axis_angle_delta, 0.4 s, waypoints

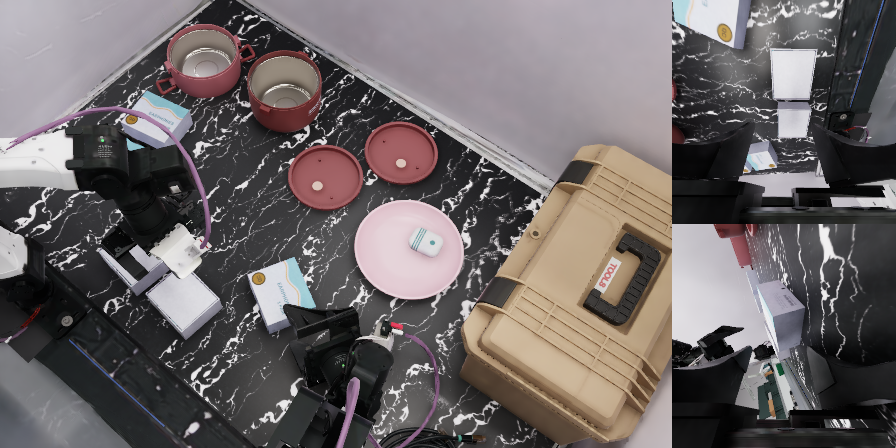R 235 -103 51, 41 83 -37, -21 -31 -93, 87. L 178 133 141, -4 -32 -95, -100 9 1, 91. Camera -17 -356 1131, 37 27 -89, 63 -77 3

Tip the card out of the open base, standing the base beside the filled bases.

right position: -0.8 -3.8 4.2; rotation: -0.71 -0.67 0.22 12.6; gripper: 9.2
left position: 1.7 -3.6 -0.8; rotation: -0.06 -0.39 -0.92 5.3; gripper: 9.2
